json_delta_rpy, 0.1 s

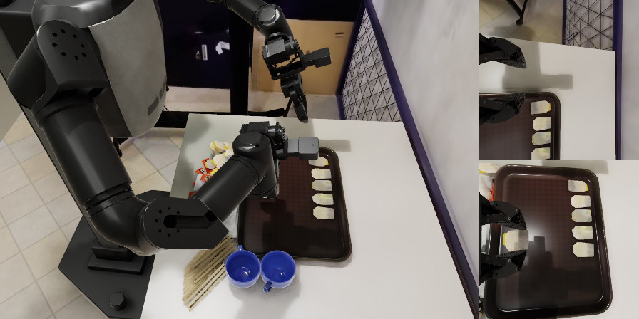R 389 -55 82, 19 17 -97, 2 -99 -16, 38. L 474 224 123, 42 2 -91, 3 -100 0, 47. Camera 360 -681 886, -7 67 -74, 99 11 0

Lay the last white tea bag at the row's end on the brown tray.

{"right": {"position": {"x": 11.8, "y": -7.2, "z": -1.0}, "rotation": {"roll": -0.8, "pitch": -0.1, "yaw": 0.1}, "grip": 0.30}}
